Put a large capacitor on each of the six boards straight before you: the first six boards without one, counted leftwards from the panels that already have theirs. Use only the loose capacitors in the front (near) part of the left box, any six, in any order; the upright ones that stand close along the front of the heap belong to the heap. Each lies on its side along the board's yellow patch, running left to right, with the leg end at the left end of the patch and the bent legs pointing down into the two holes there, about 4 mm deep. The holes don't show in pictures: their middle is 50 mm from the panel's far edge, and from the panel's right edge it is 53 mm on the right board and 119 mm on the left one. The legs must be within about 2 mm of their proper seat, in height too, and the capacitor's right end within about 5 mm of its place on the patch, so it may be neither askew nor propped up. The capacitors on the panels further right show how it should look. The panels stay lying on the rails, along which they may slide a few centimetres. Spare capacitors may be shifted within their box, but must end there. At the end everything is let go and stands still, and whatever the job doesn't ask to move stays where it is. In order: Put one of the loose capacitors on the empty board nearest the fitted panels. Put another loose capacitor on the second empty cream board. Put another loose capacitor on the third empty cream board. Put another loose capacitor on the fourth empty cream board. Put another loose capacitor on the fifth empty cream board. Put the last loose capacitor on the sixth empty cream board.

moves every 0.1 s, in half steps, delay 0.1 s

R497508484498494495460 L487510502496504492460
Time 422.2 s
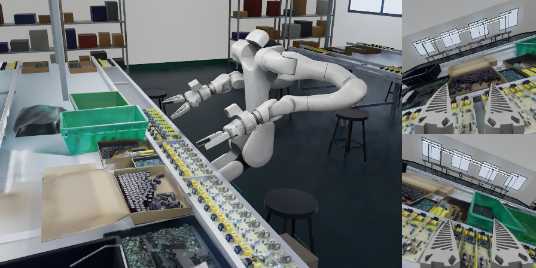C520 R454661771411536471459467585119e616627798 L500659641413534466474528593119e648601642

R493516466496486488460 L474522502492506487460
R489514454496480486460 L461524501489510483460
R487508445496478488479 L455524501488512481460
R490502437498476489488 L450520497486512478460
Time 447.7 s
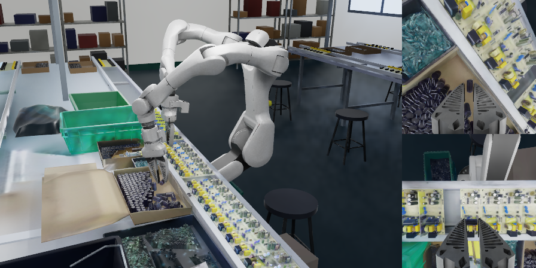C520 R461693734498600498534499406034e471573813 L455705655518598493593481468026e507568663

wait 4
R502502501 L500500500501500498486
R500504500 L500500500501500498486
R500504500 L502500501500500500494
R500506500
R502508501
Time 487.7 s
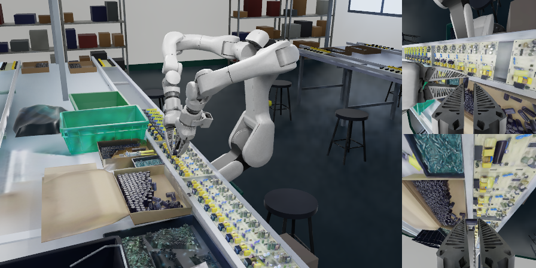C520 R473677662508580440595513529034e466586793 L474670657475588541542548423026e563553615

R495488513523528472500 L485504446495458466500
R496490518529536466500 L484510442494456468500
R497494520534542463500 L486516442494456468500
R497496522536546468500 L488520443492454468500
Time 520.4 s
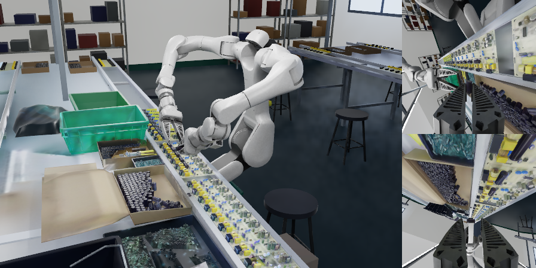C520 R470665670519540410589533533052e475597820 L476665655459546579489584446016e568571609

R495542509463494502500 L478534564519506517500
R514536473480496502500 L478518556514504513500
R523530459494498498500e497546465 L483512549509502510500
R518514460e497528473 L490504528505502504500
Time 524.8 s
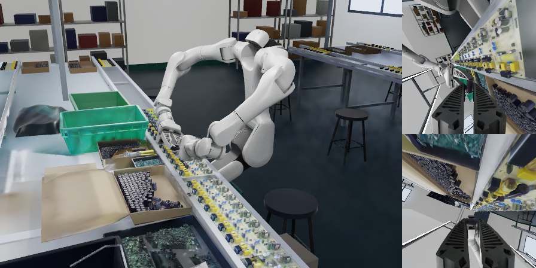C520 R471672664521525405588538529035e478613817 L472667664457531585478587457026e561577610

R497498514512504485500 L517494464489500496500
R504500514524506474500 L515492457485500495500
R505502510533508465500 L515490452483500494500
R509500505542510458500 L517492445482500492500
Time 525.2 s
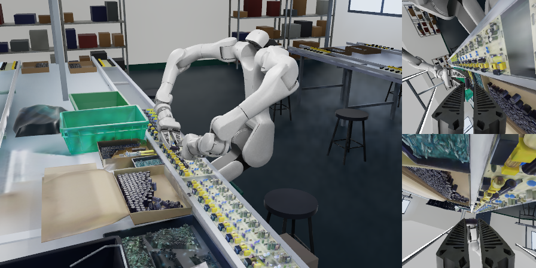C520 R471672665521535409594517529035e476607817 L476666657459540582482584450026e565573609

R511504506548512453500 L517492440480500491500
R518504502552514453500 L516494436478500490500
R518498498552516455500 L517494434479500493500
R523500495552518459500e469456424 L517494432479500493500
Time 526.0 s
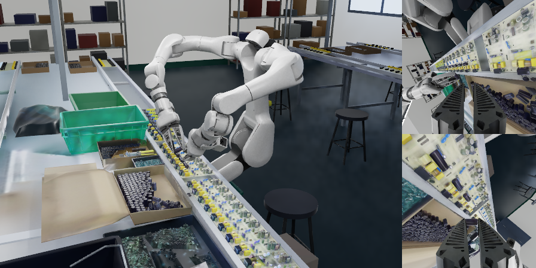C520 R477676666532575443584449481035e467588790 L484665633466565568493570429026e571564610

R522508484560532485500 L517494434480500491500
R522512486553532495500 L517494438480500491500
R515510493535522504500 L509494463489500496500
R514508490536526506500 L509494463489500496500e487474508
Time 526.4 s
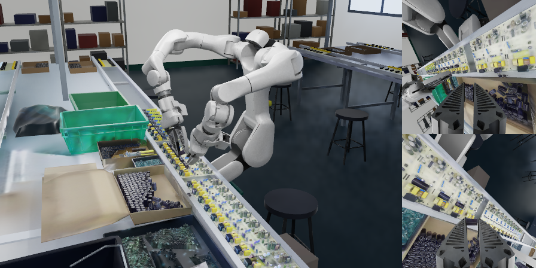C520 R481677664529588463573455448035e469581770 L486664624469573561496563422026e571561611

R512512483543544511500e532466420 L515498450486502493500e482468511
R517516476547550518500e543470407 L500480445482502496500
R519522481540550525500 L505488449482502496500
R520522479534548529500 L513496451483500494500
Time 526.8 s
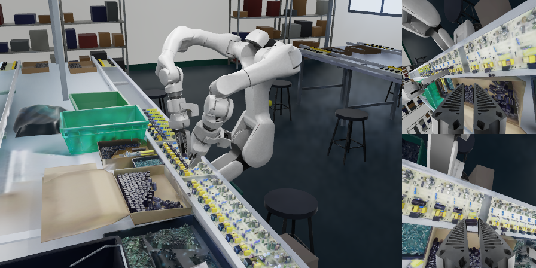C520 R484680661514598484554479418035e475575755 L489663616473579554499556417026e568557612

R524528481526536524500 L511496455486500493500
R525536477516524516500e545534437 L511496457486500493500e481476512
R519540483506512508500e523544466 L511496463487500494500e485476512
R517540489 L500486468488502498500
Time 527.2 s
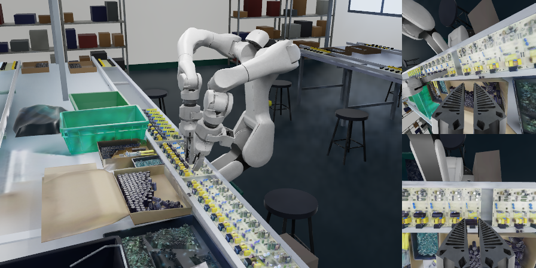C520 R487685657497600498535499406035e484576742 L492664608477585547502549413026e566554614

R510528497 L498492480492502499500
R505514498 L500498487
R498510499 L501500492
R496510499 L503500492
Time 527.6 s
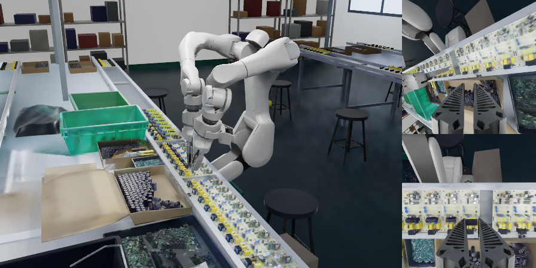C520 R489690656497600498535499406035e485580740 L492662606478587544501546411026e565552615

R496506499 L503500492
R498504499 L503502492
R497504501 L502502494
hold
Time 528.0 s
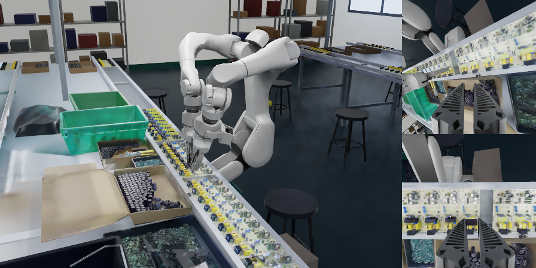C520 R489690656497600498534499406035e485580740 L492662605478587544501545411026e565551615

hold
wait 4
R500504500
R498508499
R498506499
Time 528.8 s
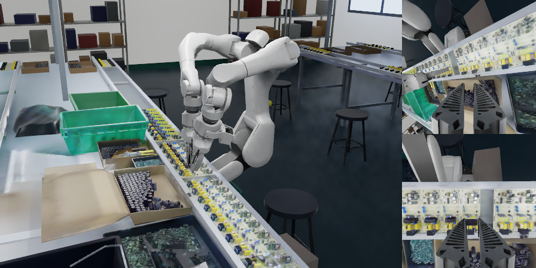C520 R489691656497600498534499406035e485581740 L492662605478587543502545411026e565551615

R498506499
R501508498
R501508498e501520498
R499506497e501520498
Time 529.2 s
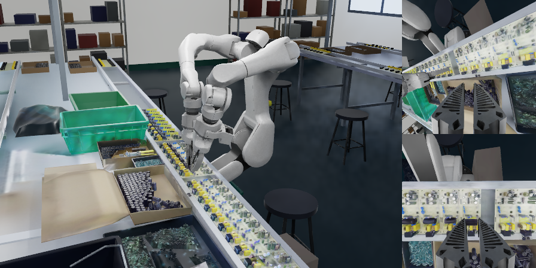C520 R488693656496600498535500406035e485582740 L492662605478587543502545411026e565551615

R505502498
R503496499
R500500500
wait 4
R503484497
R506472496
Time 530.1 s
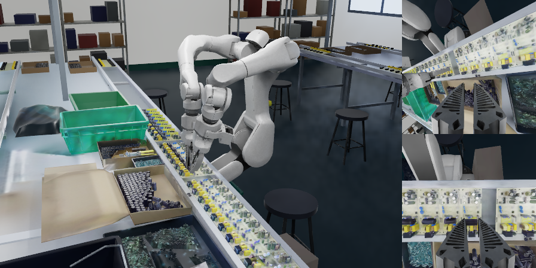C520 R488694657497600498534499406035e484584740 L492662605478587543502545411026e565551615

R504476495
R501488498
R503494499
R503496499
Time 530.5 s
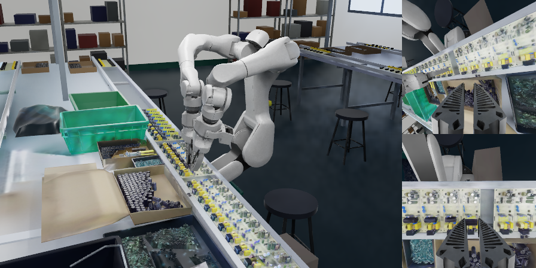C520 R489691656497600498534499406035e485582740 L492662605478587543502545411026e565551615

R503496499
R503496499
R503496499
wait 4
R500504500
R498508499
R498508499
R497510501
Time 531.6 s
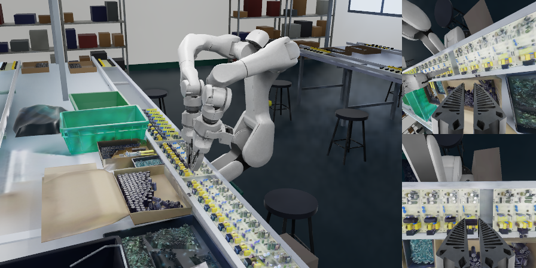C520 R489691656497600498534499406034e485582740 L492662605478587543502545411026e565551615

R497514501
R497514501
R497512503
R495508502
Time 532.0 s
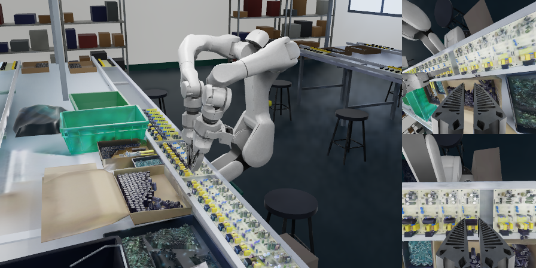C520 R489692656498600498534499406034e485583740 L492662605478587543502545411026e565551615

R495508502
R495508502
R495506502
R497504501
hold
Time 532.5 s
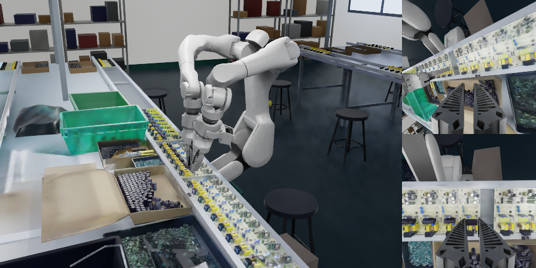C520 R489693656497600498534499406034e485583740 L492662605478587543502545411026e565551615

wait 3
R500502500
R502504501
R502504501
R502506501
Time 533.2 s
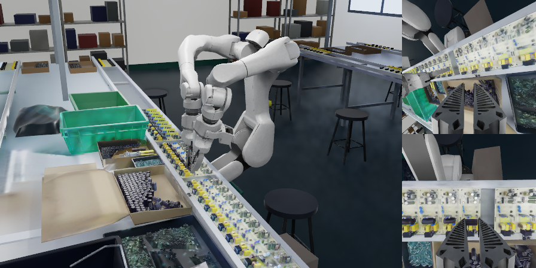C520 R489693656497600498534499406034e485584740 L492662605478587543502545411026e565551615

R500506500
R500506500
R500506500
R500506500e503514497
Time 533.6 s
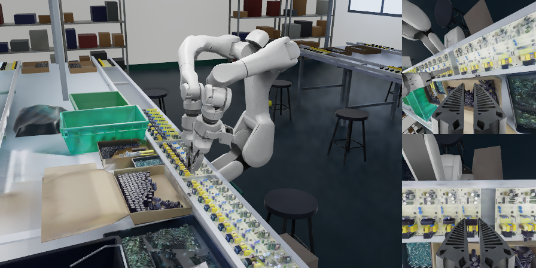C520 R489694656497600498534499406034e485585740 L492662605478587543502545411026e565551615

R500506500e503516497
R503502499
R503500499
R503500499
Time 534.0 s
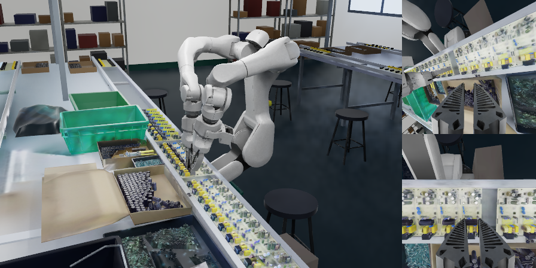C520 R488696656497600498535499406034e485586740 L492662605478587543502545411026e565551615

hold
hold
hold
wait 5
R500500500503500499519
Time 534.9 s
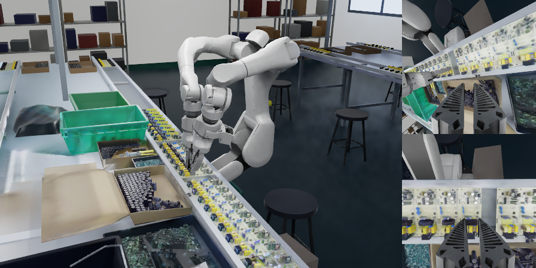C520 R489696656497600498534499406034e485587740 L492662605478587543502545411026e565551615

R500500500503500499519
R503500497500498500513
hold
hold
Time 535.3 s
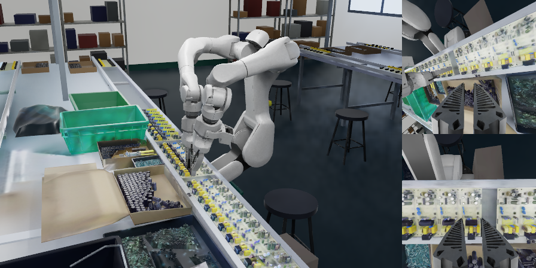C520 R489696656497600499534500406052e485587740 L492662605478587543502545411026e565551615

hold
hold
R499478502
R501456503
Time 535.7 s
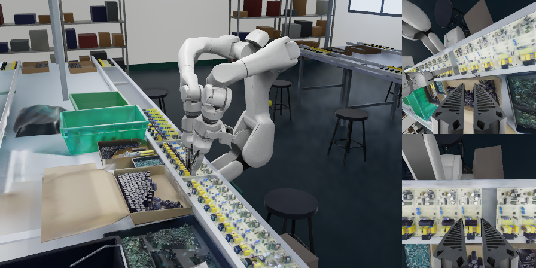C520 R489695656497600499534500406052e485586740 L492662605478588543502545411026e565551615

R494428517
R485412531
R470412551
R460420567
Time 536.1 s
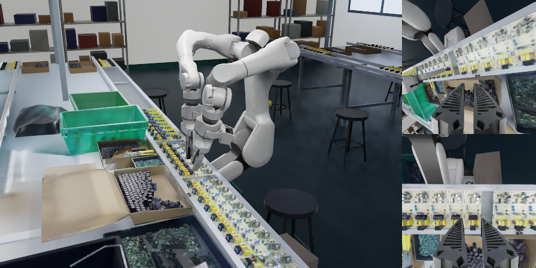C520 R488680661498600499536500407052e481575746 L492662605478588543502545411026e565551615

R460438567
R465452558
R480474533e494456530
R492490512e503472510
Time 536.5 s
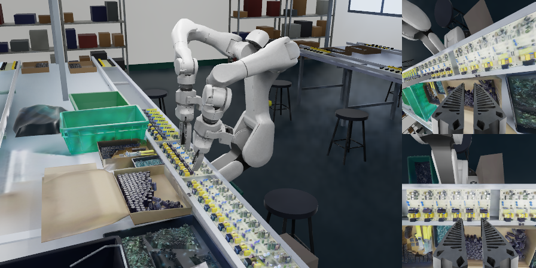C520 R482670672498600499534499406053e476566755 L492662605478588543502545411026e565551615

R497498503
hold
R501502504
R501504504
R501504504
hold
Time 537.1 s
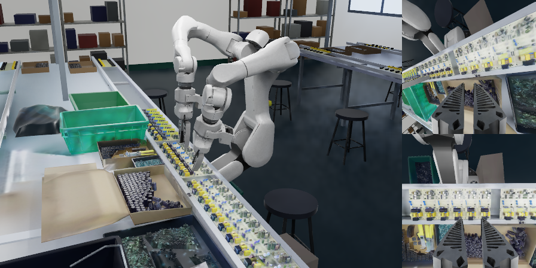C520 R481670672497600499535500406053e477563756 L492662605478588543502545411026e565551615

hold
hold
hold
hold
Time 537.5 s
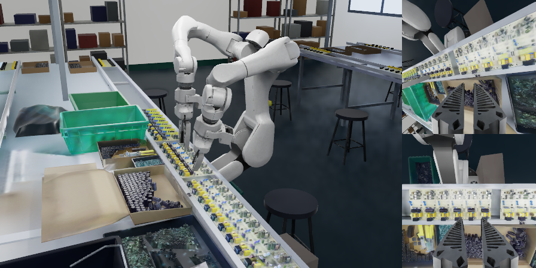C520 R481670672497600499535500406053e477563756 L492662605478588543502545411026e565551615

hold
hold
hold
hold
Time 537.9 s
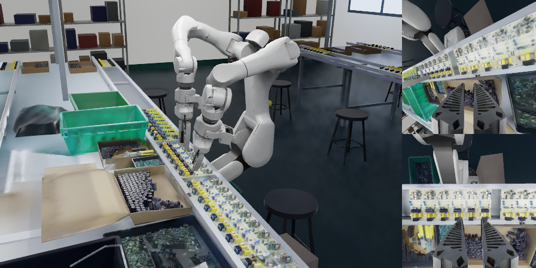C520 R481670672497600499535500406053e477563756 L492662605478588543502545411026e565551615

hold
hold
hold
hold
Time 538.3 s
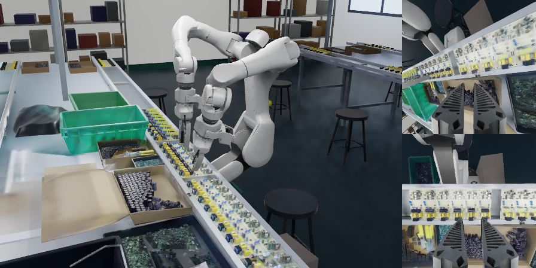C520 R481670672497600499535500406053e477563756 L492662605478588543502545411026e565551615

done
